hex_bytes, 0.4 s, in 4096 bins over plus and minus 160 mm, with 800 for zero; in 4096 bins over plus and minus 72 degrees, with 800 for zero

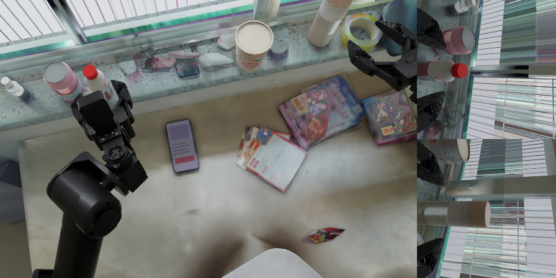R 356 704 486, -58 14 80, 81 -1 59, 84. L -253 726 349, -41 38 83, 90 1 43, 67. Camera 1021, 0 95 30, 100 0 0

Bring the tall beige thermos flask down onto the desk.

80681D85E7DB82181417981E80179A80180180143D
